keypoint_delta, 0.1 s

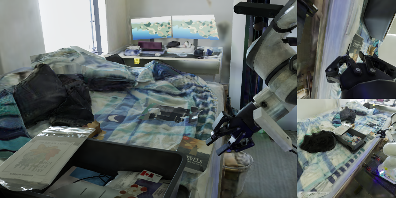R 192 428 719, -71 71 4, -71 -71 -4, 43. Camera 521, 0 36 93, 100 0 0

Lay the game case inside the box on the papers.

R520513480475483512485464531
